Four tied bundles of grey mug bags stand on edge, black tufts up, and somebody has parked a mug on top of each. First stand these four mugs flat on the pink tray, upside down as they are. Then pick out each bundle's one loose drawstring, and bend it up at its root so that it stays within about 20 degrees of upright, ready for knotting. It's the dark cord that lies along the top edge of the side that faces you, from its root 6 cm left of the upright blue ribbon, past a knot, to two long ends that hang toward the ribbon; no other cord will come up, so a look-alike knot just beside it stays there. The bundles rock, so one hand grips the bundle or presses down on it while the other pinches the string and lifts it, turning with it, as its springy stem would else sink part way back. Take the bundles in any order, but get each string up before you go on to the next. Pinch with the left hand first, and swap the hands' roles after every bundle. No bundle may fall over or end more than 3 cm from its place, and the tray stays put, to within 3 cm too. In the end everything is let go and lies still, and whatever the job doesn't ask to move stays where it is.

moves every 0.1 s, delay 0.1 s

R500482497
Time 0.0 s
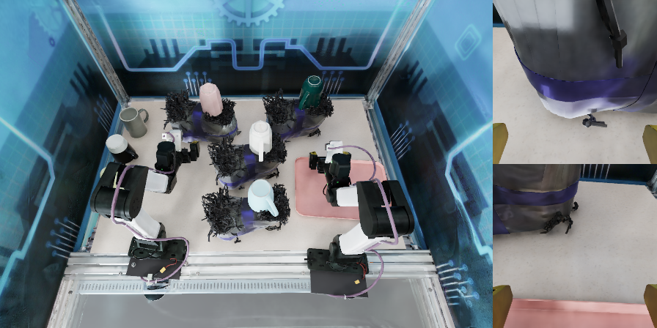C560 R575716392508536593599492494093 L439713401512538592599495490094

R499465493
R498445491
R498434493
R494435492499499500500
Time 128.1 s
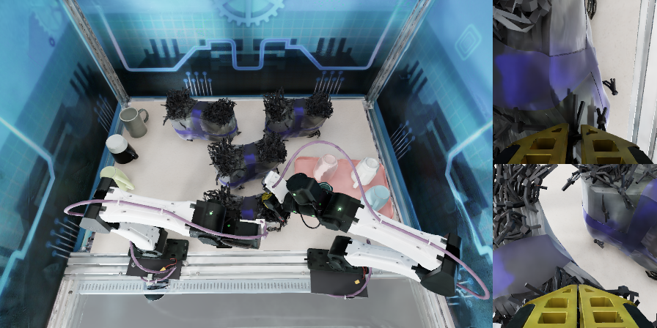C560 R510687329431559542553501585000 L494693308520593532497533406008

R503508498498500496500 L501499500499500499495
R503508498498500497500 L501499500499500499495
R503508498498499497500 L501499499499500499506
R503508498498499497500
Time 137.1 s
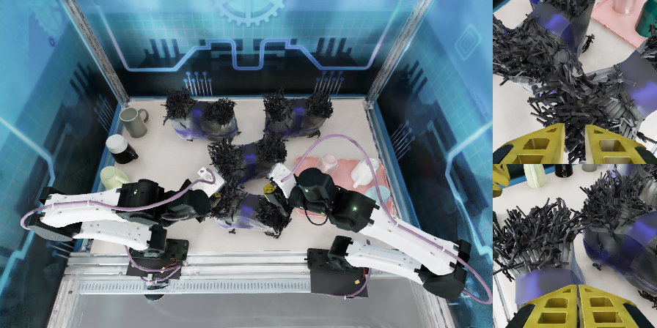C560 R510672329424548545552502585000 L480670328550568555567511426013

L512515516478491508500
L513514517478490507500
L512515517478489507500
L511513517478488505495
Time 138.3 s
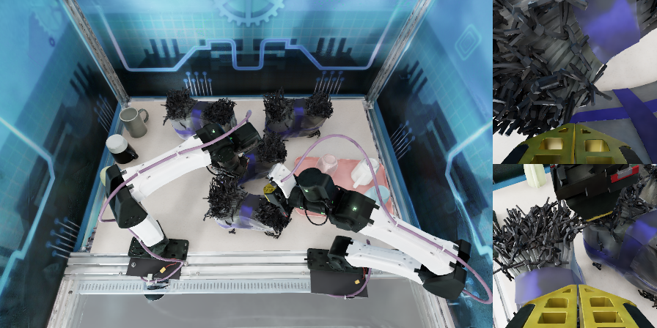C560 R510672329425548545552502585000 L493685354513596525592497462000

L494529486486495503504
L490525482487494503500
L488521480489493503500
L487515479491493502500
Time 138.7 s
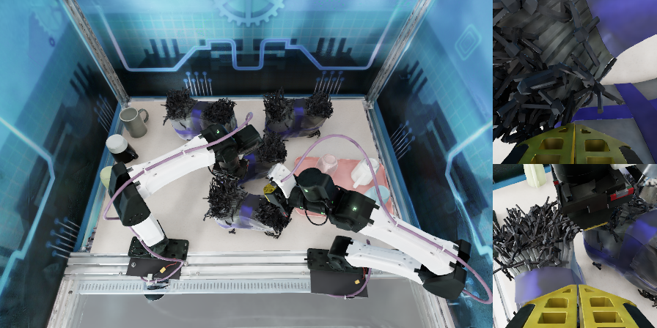C560 R511672329425548545552502585000 L492690353511598519594496467000

L486511478493492501500
L485507477494492500500
L486503476496492499500
L485502475496493499500
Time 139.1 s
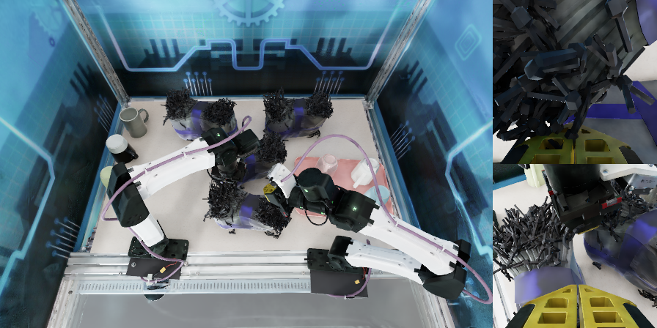C560 R511672329425548545552502585000 L489693351508598517597497476000

L485503474496493500500
L485503476496493500500
L485504478496494501500
L485504479496495501500
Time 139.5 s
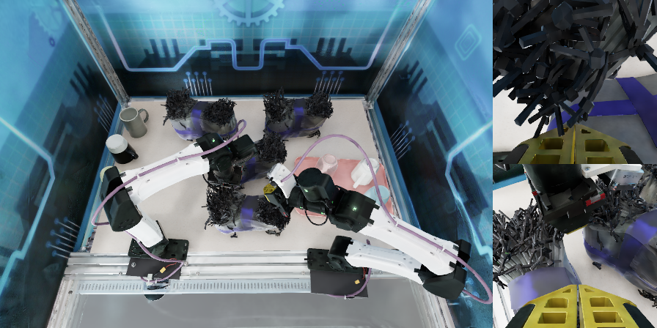C560 R511672329425548545552502585000 L487692347508598518598495484000

L485505480495496501500
L485505480495496502500
L484505479495496502500
L485505480496497502500
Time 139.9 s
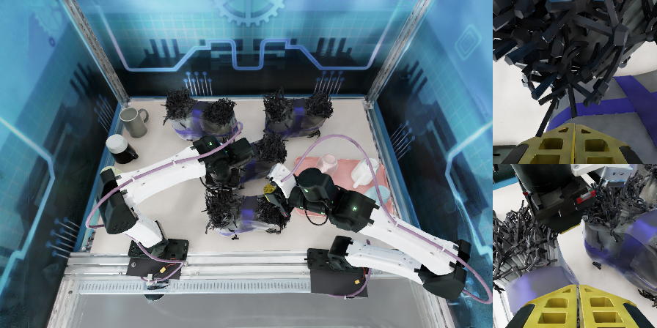C560 R511672329425548545552502585000 L486692345509598518599494488000

L486505482496498502500
L488505485496499503500
L488505487495500503500
L489505487495501503500
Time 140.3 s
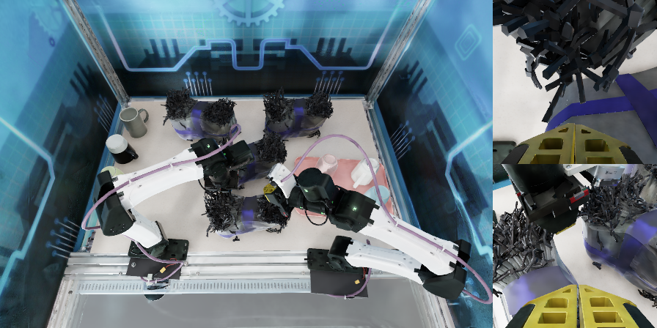C560 R511672329425548545552502585000 L485692344509598518599493491000

L489505487495501503500
L489504488496501503500
L491504489496501503500
L494503491496501503500
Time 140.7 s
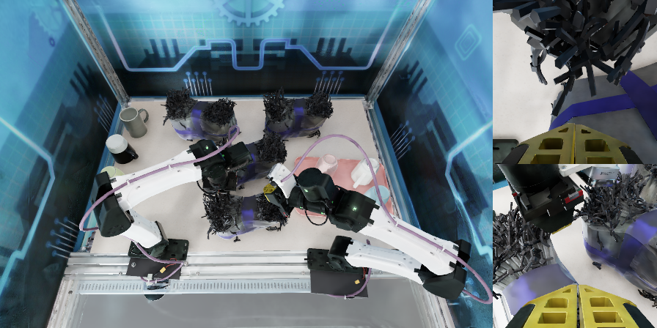C560 R511672329425548545552502585000 L483693342508598518599494491000

L497502494497501502500
L499501497
hold
hold
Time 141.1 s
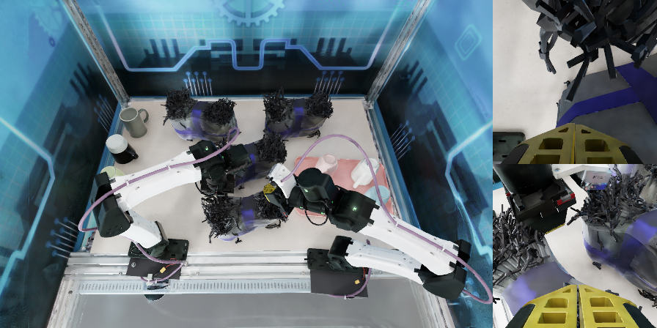C560 R511672329425548545552502585000 L482693341506599515599496490000

L502500501
L502500502
L502500502
L502500502
L501500502
L502500502
L502500502
L502500501
L502500501
L502500501
L502500501
L502500501
hold
R499501504502498499514 L501486505503500495500
R498503507504495498506 L501472509505500492500
R496504510506493497500 L505463515506504487500
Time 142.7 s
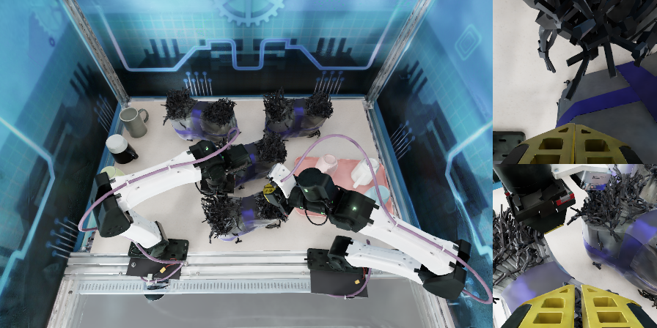C560 R511672329425549545552502585006 L482693340506599515599495490000

R494504510507490498500 L509456518507508484500
R492502509508488499500 L512467518505515485500
R491502508509487499500 L518479516503521486500
R490503507509487499505 L523488516502525487500
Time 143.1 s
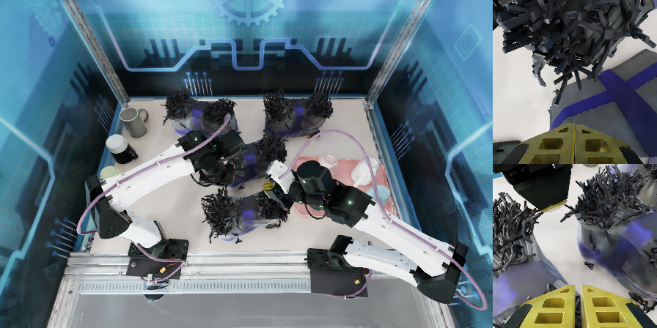C560 R511674333424550542546495588003 L485684345519597516597484479000

R490504507508487499505 L528491518502527486500
R491505508508487499505 L533492521503527485500
R492506508508487499500 L534493522504528484500
R491505507509486499500 L534492523505528483500
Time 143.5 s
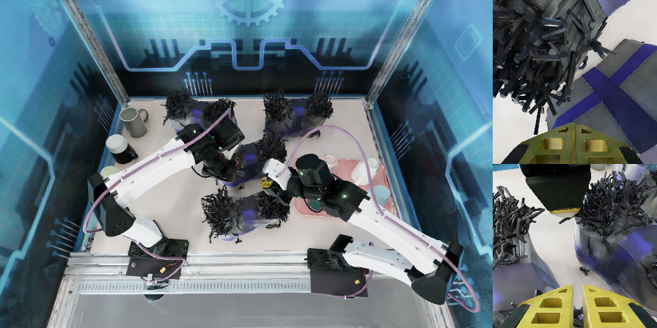C560 R509676336422550539539490592005 L489685348529595508589477460000

R491505507509486499500 L533489524507528482500
R491505507509487499500 L533488526509527481500
R492505508508487499500 L532487527510527481500
R492503508509487499500 L530486528511526480500
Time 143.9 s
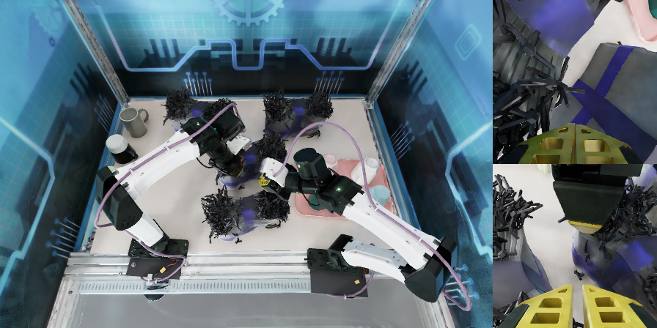C560 R508678339421550534529483594005 L495685353541591501573468439000

R492502508509487499500 L530485528512526480500
R492500508509487500505 L528484528514526479500
R491498509510487500505 L527483528515526479500
R492497510510487500505 L525482529516525479500
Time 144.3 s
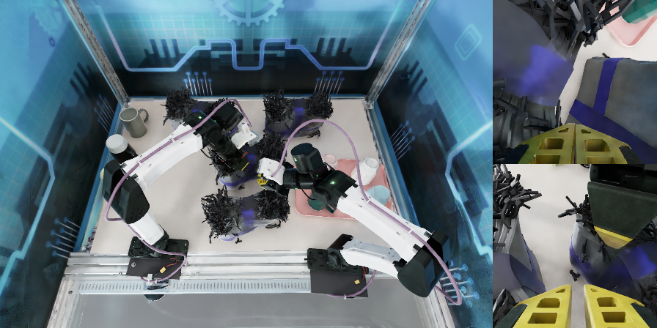C560 R507682342420552528518477595010 L501685360553584495549464421000

R491498509510487500500 L524481530517524479500
R492498509509487500500 L522481530518523479500
R492499508509487500500 L520481530518523478500
R493499509509487500500 L518480530519522478500
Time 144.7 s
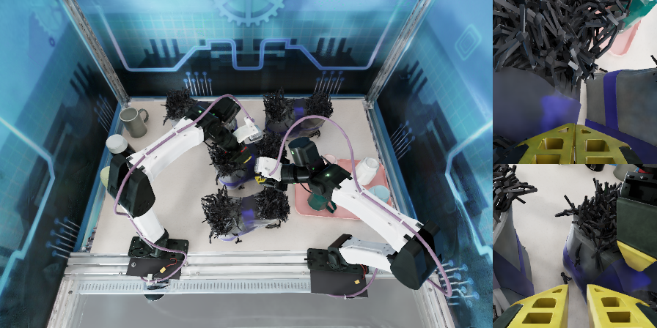C560 R506683345419553524510471595012 L504684365562578492529467410000

R493500508509487500500 L518480530520522478500
R493501508508487500500 L517479530522522478500
R493501508508487500500 L516478530522521478500
R494502508508487500505 L514481529522521480500
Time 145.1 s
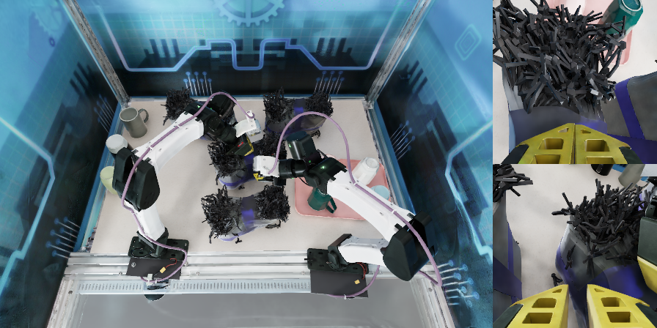C560 R505684348418553520500464593012 L506684372571569489507477403000

R494503508508487499505 L512485528522521481500
R493505507507487499505 L509494519517516489500
R492506506506488499500 L505500511513511496500
R494506502504490499500 L504499506509507498500
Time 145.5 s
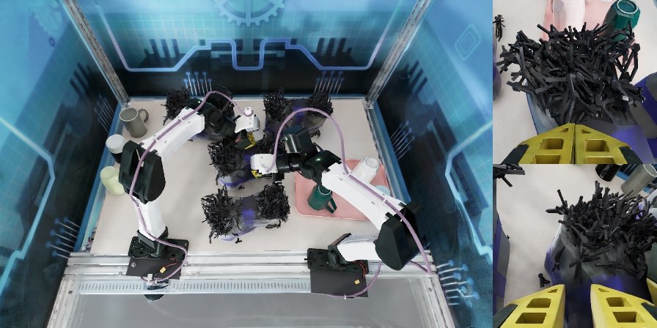C560 R503685352417554516490457590017 L507685378576564486489491401000

R494507501503491499500 L503499505507504498500
R493507501502492500500 L501501505505502499500
R493508501501493500500 L500504505504501499500
R494507500500494500500 L500504504503500499500
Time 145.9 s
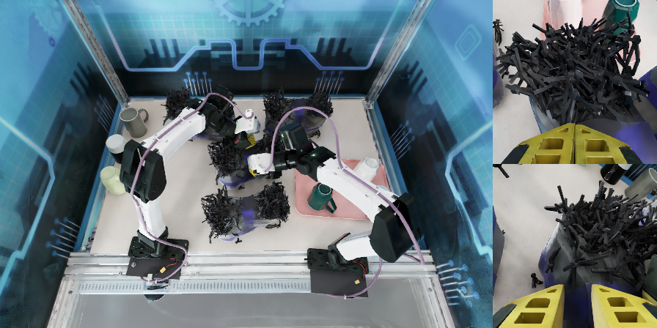C560 R501687353417555513484454587018 L507685378575564486485496401000

R493505499500495501500 L500507504
R491504499500495502500 L499508503
R490505498500496502500 L499509503
R491505499500496502500 L499509503
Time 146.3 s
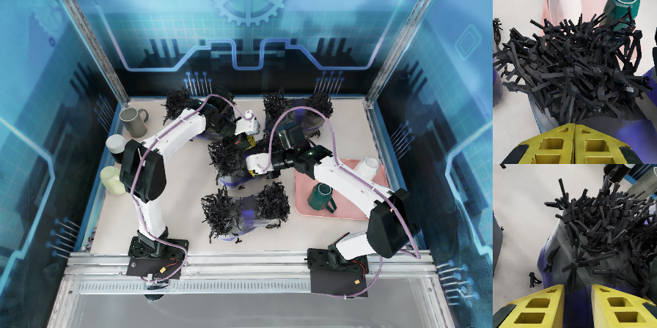C560 R501689354418555512482454587018 L507687378575564486484496401000

R492503497500496502500 L498508502
R494502496500497501500 L497508502
R495502496500497501500 L496508502
R495502496499497501500 L496508502
